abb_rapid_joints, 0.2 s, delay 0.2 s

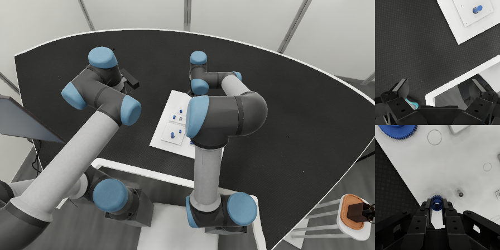R joints -173 -60 96 -126 -90 139, 606 -35 60, 0 0 -100, -75 66 0, 14. L joints -203 -116 117 -89 -90 17, 326 259 295, -3 2 -100, -64 -77 0, 85. Camera -124 -36 1061, 47 2 -88, 9 -100 2
T_ROB_R: MoveAbsJ [-172.5,-60.1,96.0,-125.6,-89.8,138.6], vmax, fine, tool0;
T_ROB_R: g_MoveTo 14.0;
T_ROB_L: MoveAbsJ [-202.9,-116.2,116.7,-88.7,-89.7,16.8], vmax, fine, tool0;
T_ROB_L: g_MoveTo 85.0;

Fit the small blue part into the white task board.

T_ROB_R: MoveAbsJ [-172.5,-59.6,96.3,-126.4,-89.8,138.6], vmax, fine, tool0;
T_ROB_R: g_MoveTo 0.0;
